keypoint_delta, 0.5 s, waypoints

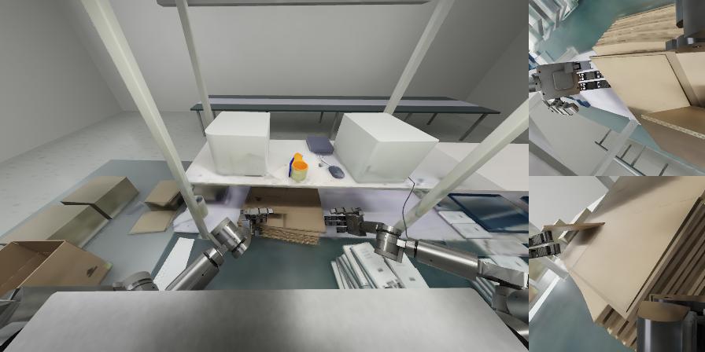R 367 712 464, -96 3 28, -6 -99 -8, 121, tips -60 -30 152, -100 -165 147, -78 -189 142, -6 -90 64. L 17 628 414, 95 -10 30, 0 94 34, 128, tips -62 47 147, -94 191 126, -73 218 119, -11 105 32. Base. Camera 860, 0 65 76, 100 0 0

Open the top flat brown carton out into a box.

R492499508498504498499495497t500500500i500500500m500500500r500500499 L498507511502496495500505498t500500500m500500500 B500500500
